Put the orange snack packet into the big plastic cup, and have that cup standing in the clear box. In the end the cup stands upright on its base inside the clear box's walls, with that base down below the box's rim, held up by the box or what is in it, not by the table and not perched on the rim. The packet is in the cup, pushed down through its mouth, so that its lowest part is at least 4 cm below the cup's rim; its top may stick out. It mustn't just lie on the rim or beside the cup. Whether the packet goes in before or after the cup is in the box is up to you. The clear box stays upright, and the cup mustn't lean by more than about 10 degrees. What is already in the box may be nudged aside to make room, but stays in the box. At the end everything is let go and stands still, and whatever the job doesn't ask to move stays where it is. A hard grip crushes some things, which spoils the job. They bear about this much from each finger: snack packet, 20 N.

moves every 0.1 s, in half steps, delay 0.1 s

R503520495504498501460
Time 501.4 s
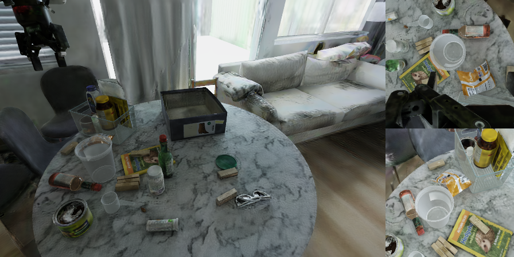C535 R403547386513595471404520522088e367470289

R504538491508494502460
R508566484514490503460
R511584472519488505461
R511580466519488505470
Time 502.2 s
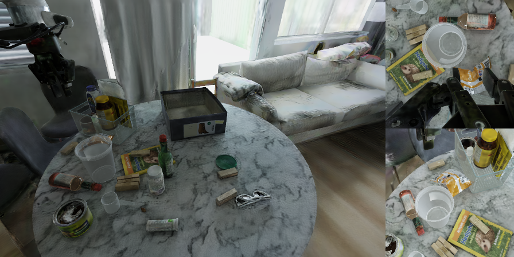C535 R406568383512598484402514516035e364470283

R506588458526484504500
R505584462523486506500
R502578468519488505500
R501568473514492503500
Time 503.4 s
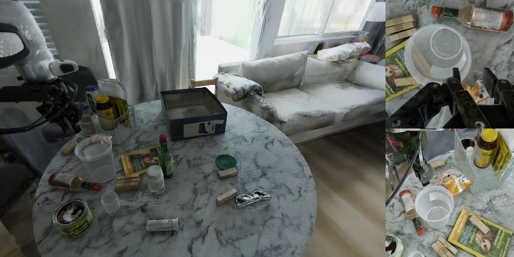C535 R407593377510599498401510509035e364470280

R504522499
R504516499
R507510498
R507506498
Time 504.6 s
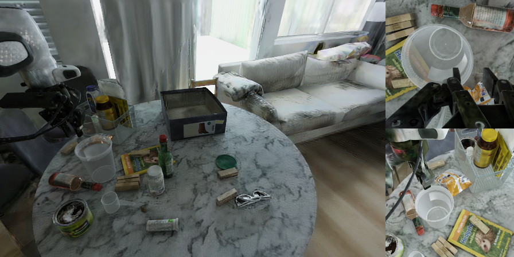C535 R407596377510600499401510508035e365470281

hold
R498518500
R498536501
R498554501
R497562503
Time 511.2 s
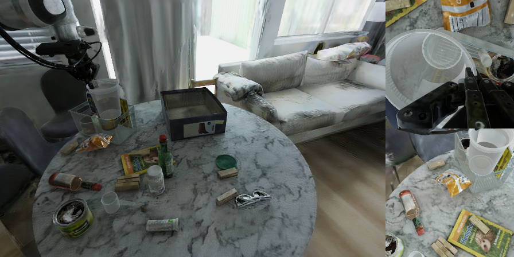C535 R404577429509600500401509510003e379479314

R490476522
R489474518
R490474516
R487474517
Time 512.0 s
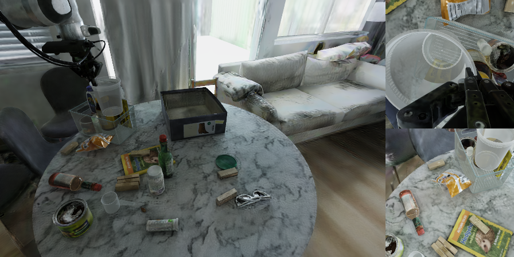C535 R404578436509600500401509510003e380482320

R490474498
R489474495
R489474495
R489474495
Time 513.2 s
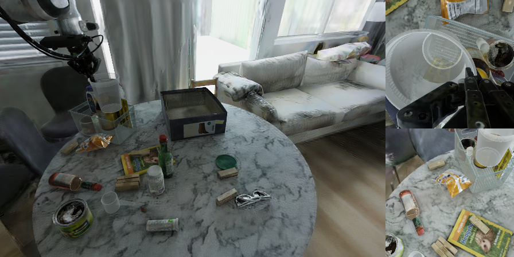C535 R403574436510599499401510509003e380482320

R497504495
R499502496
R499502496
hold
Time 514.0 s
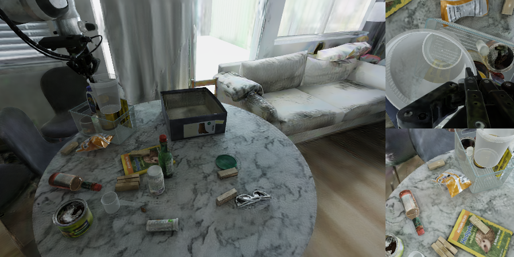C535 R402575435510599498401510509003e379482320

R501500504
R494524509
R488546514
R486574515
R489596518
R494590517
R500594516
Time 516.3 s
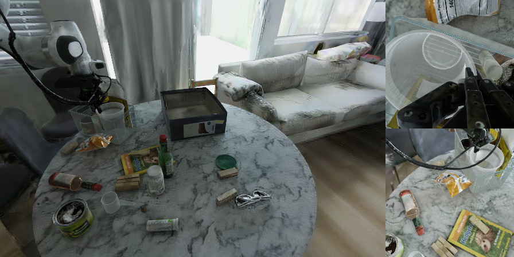C535 R401609436509600499401509507003e383489330

R498520510500504498519
R498516510500502498517
R499514512502502499509
R499514512
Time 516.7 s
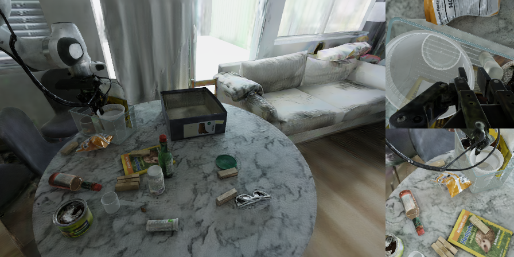C535 R401610436509600499401510508022e384490330

R500512510
R500510508
R500504506
R500500506
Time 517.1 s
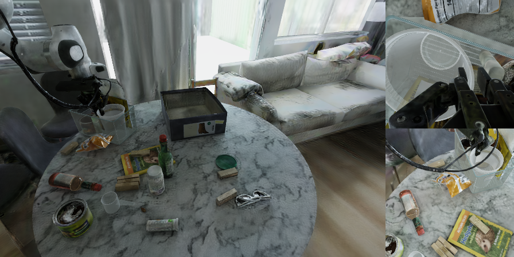C535 R400612436510600499401510509022e384491331

R501496504
R501496504
R501496504
hold
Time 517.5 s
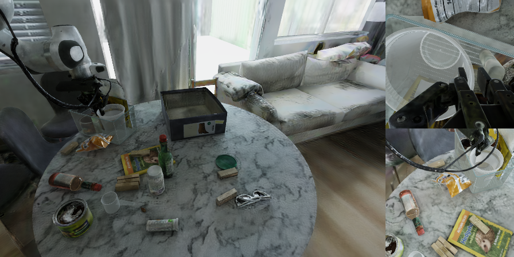C535 R401611437510600500401510509022e384491331

hold
hold
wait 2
R500478498500508500500
R500454498502514500500
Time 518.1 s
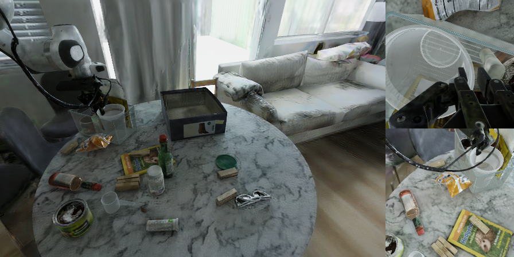C535 R401611437510600500401510509022e384490331

R500416485506526500500
R496382468508534500500
R491392446512544503540
R487416429513548505540
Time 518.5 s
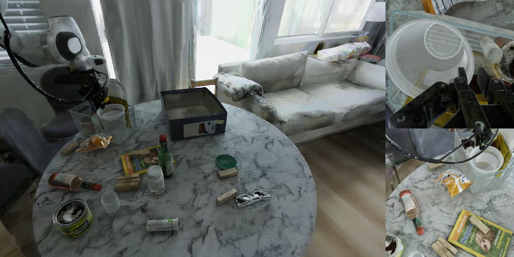C535 R401600440511599505403509524025e382487327

R485456412513550507540
R485484405515552508540
R486500410516552508540
R485506412518552509538
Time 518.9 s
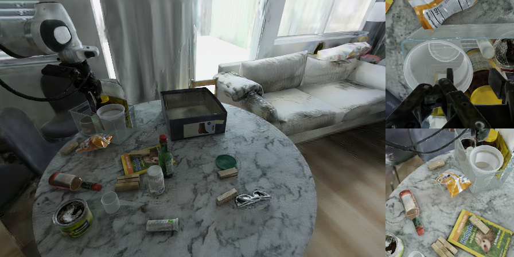C535 R400595432510599508412505548059e379481318

R485504412518552509529
R485502414519552507520
R485498414519552507512
R485498414521552507500
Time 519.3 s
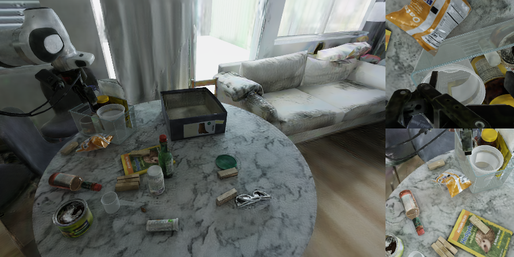C535 R399597424510599514428497569087e376477311

R486500416521552507500
R486504416521552507500
R487510418521552507500
R489514421519552505500
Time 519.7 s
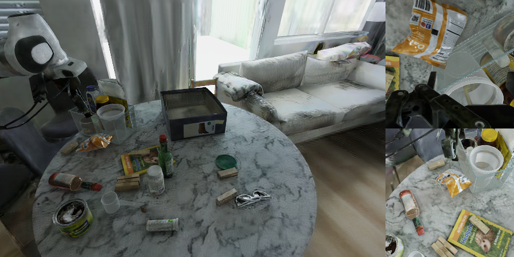C535 R398599416511597521448488585087e374474305

R494526424519552505500
R495534429519550507500
R498526442515536506500
R504526451513530505500
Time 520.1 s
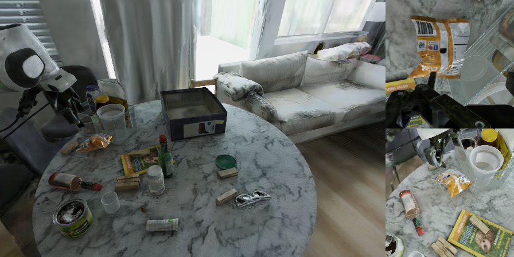C535 R397605409513596526470479593087e373473302

R507522463511526505500
R508522469511524505500
R507524473509520504500
R506524477509516504500
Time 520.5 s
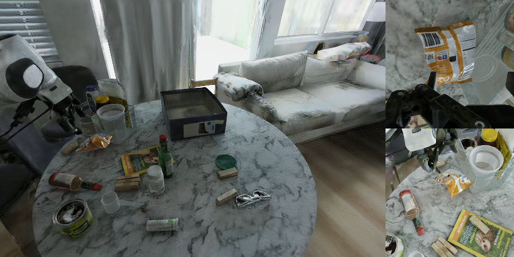C535 R397608406515595529482474595087e374473302

R504518483505510503500
R504518484505510503500
R503518486505510503500
R503520488507512504500
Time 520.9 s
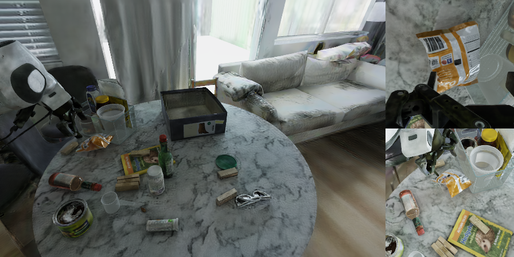C535 R397611405515594530487472595087e375474304

R505520489507512504500
R503514488505508505500
R500508490503504505500
R500502492
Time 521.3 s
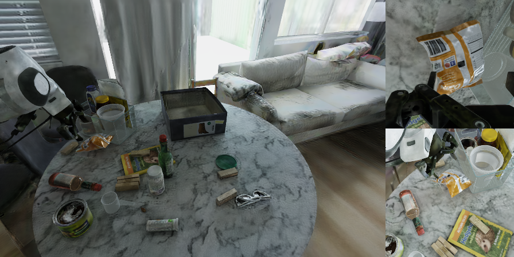C535 R398613404515594531491470595087e377475305

R500500492
R500500492
R500500492
R500500492
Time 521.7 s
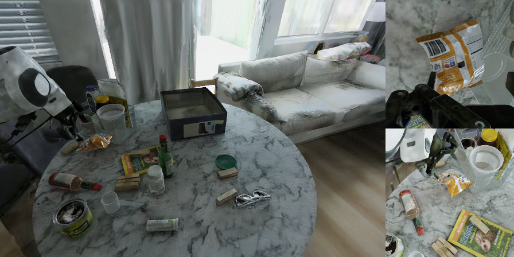C535 R398613404515594531492470595087e377475305

R498500491
R498500493
R497498495
R497496497
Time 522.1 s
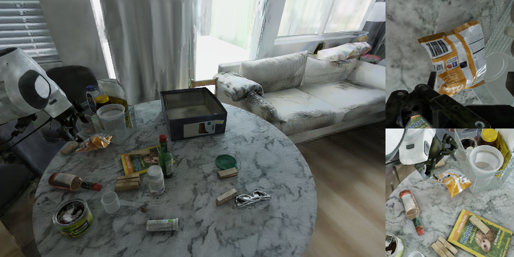C535 R398614403514594532493469595087e377475305

R499496498
R500496500
R500496498
R502496499
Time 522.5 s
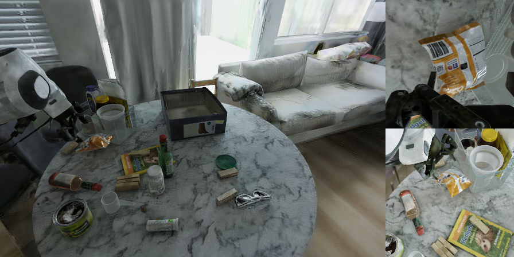C535 R398613404514594532492469595087e377475305

R502496499
R502496499
hold
hold
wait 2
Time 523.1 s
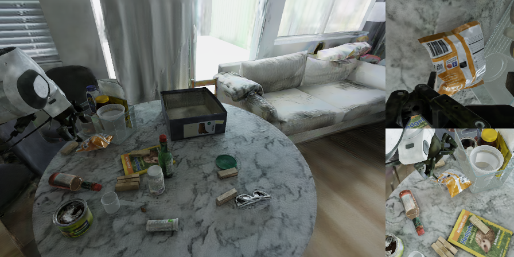C535 R398613403514594532492469595087e377474305

hold
R497500505499496498460
R496500509497488495460
R489498520496476491460
R486498530495466488460
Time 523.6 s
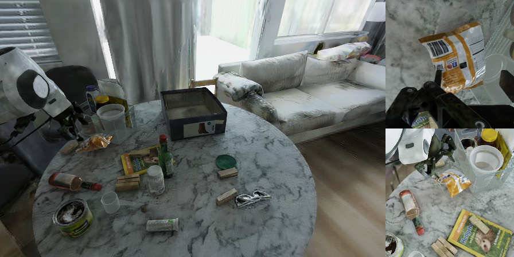C535 R397613404514594532487470594066e376474305

R483496541493460486460
R484498548491456485460
R483504551489454485460
R484510554487452484461
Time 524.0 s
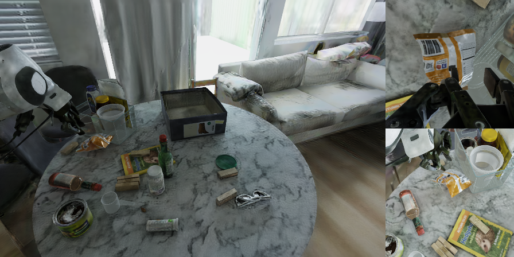C535 R394611408514593533465473590030e376475305

R484518554487452484470
R486524556487452484479
R488532557487452486488
R490540557485452484500
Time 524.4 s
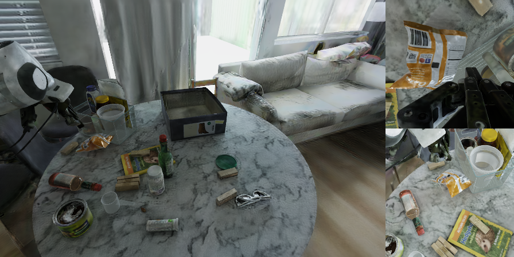C535 R391611413513594533442480579000e377476309

R492558558487452484500
R494574558487452484500
R498588551487454486500
R503594546489456487500
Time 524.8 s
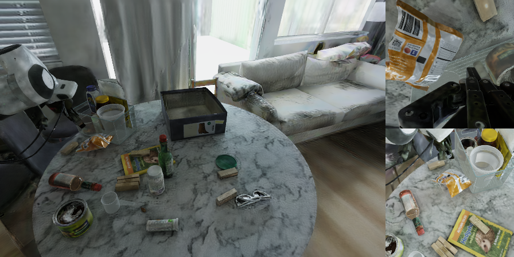C535 R389617418512594531423489563000e380480316

R508598541492468490500
R511598538496480493500
R507592537499490498500
R501584535
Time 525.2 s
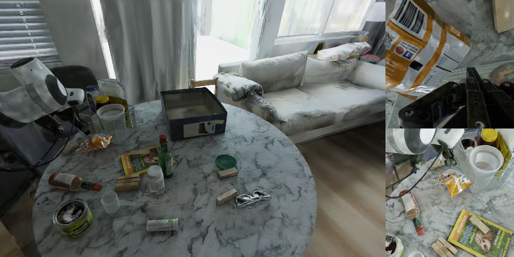C535 R390628420512595529415495552000e383486324

R501564529
R501548521
R504532509
R506522500
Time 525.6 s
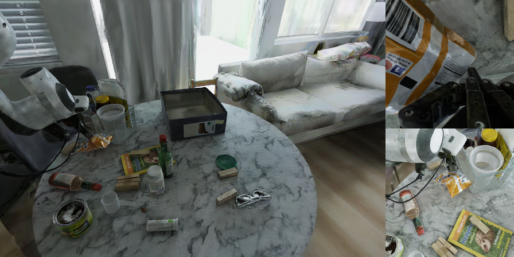C535 R391634421511595528414495552000e384489329

R507518487
R506518475
R505518462
R504514451
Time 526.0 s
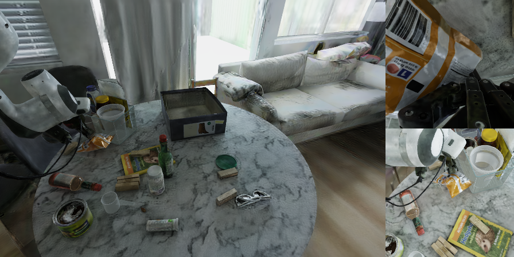C535 R393635419511595529414495551000e384490329

R501510449
R498504450
R496502460
R494500466
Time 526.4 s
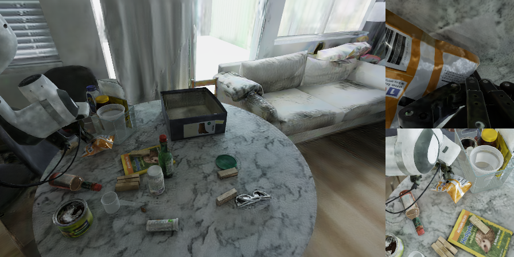C535 R393636413511595529414494551000e383489329

R493500471
R494500474
R494500476
R496500476
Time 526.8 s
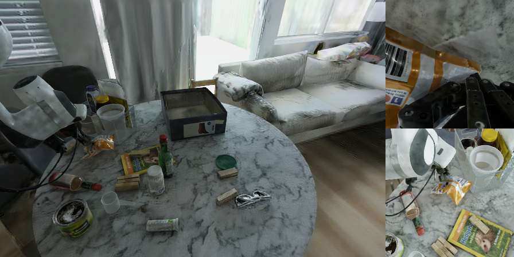C535 R393636409511595529414494551000e381488328

R494502476
R495502480
R497502487
R498500493
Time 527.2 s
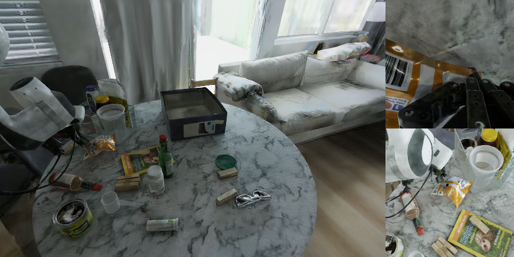C535 R392636407511595529414494551000e380487328

R499500496
R499500496
R499502496
R497502495
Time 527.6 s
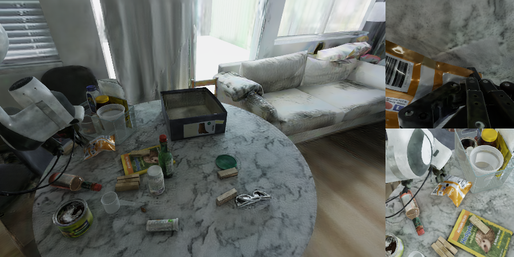C535 R392636407512595529415494552000e379487327

hold
hold
hold
hold
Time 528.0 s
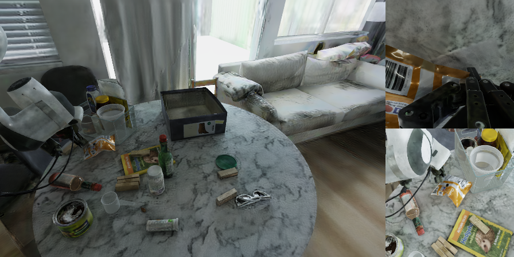C535 R392636406512595529415494552000e379487327

hold
R498480508498502500500
R496460516498504501500
R499434514492512506500
R506436500488512505500
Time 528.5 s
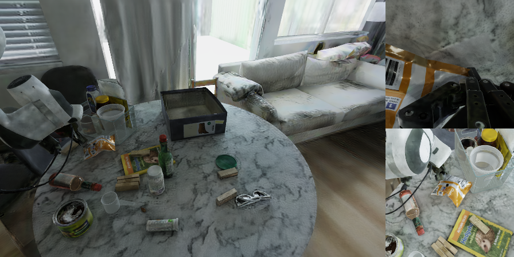C535 R390633410510595530417492556000e380485324

R510418484482520508500
R517404471476526513540
R518390468471532516540
R534398463471536517540
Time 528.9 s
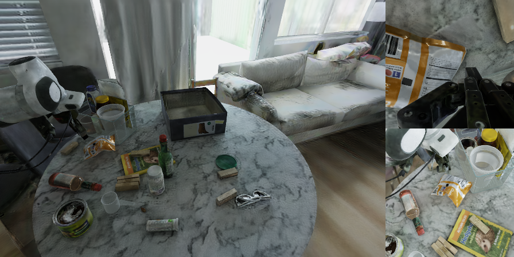C535 R393620410508598520428491568012e381479314

R546412464469536517540
R555442470471536517540
R553466478473534518540
R540486489477526517540
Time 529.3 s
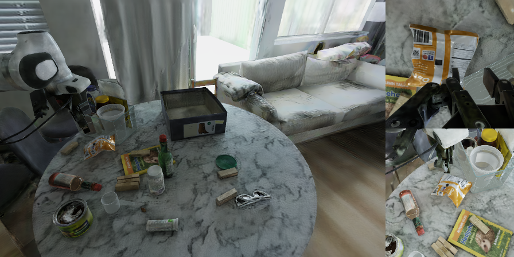C535 R402609404505600506444498583046e378475307

R530498495480524516540
R523504500482522514534
R517508504484520515525
R513510505486518515517
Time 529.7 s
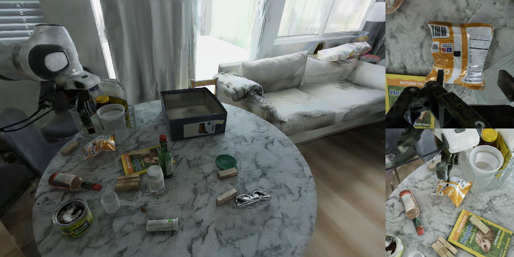C535 R408607402503600498453503588080e380476307

R511510507488516516508
R504508509490512514500
R504508509491512512500
R504506509491512512500
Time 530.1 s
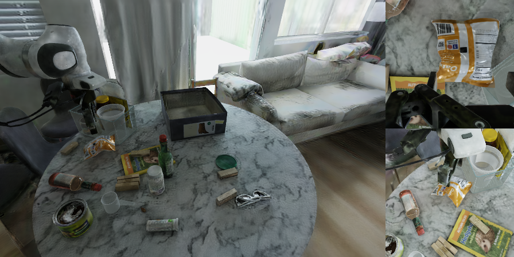C535 R410608401500600495459505591088e382477308

R504506507491512512500
R502506509491510512500
R498506510493506513500
R493506511495504511500
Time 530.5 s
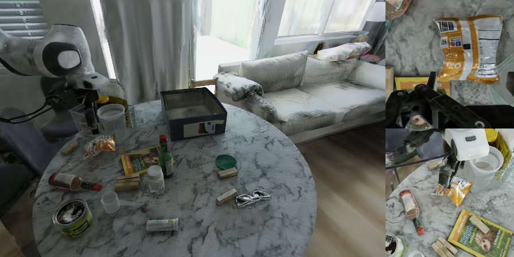C535 R412608401499600492462507592088e383477309

R489506512495504511500
R489506510496502509500
R489504510496502509500
R491504510498502510500
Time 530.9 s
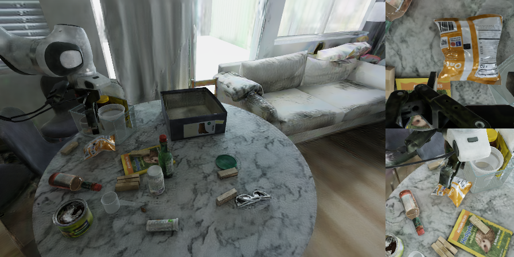C535 R412608401497600491463508593088e384478310

R492504508498500508500
R494502507
R497500503
R498500500
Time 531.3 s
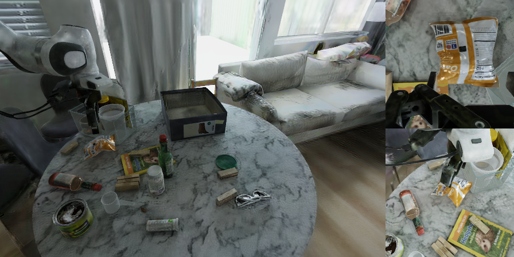C535 R411609402494599490464507593088e386479312

hold
R499498496
R499498496
R499498496
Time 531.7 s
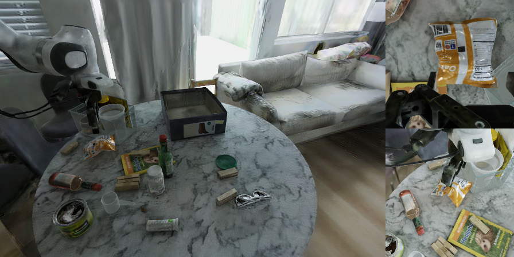C535 R411609402494599490463507593088e386479312

R501498496
R501498496
R501498496
R501498496
R501500494504500501500
R502502490510500502500
R503508486519498507500
R508512485527496509500
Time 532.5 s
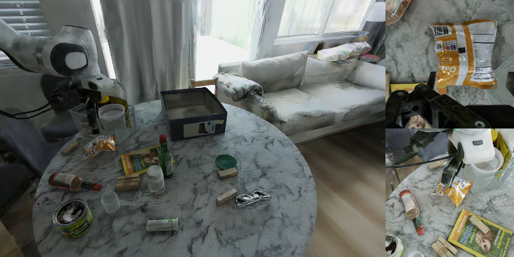C535 R411609402491599492463504593088e386479311

R509532482525498506500
R511548480522498503500
R503562488515500500500
R494568499511500497500
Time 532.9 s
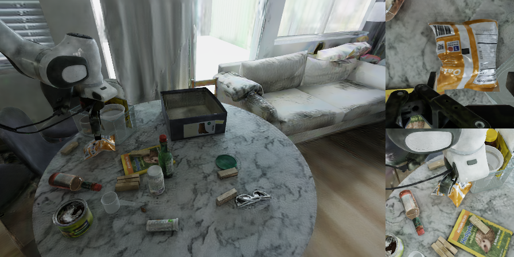C535 R412614399486599501462493592088e387479310

R489566510507500498500
R489562518505500497500
R490556522
R491550527505500495500
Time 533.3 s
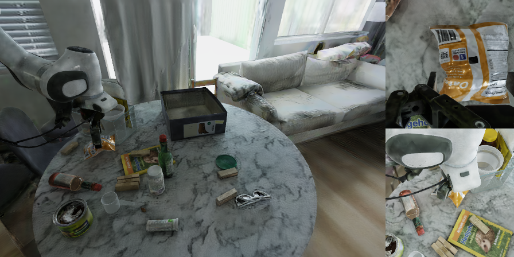C535 R410622398485599503461492592088e390480312

R493542527503500495500
R498532526503502495500
R502528523503504495500
R504526524503504495500
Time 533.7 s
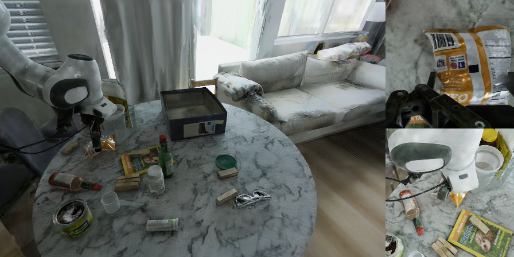C535 R409626400485599503460491591088e392482315

R505528522501504494500
R503530519501504494500
R505530520501504494500
R506528518501504494500
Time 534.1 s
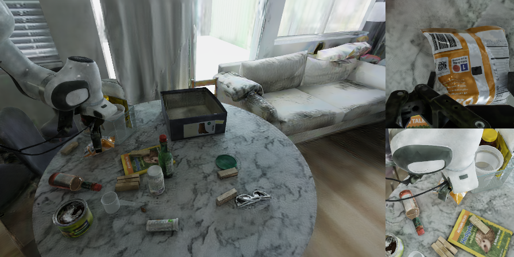C535 R408628400485599504460491591088e393483316

R506526516501504494486
R507524514501504494486
R508518516501504494490
R508516516501504494500
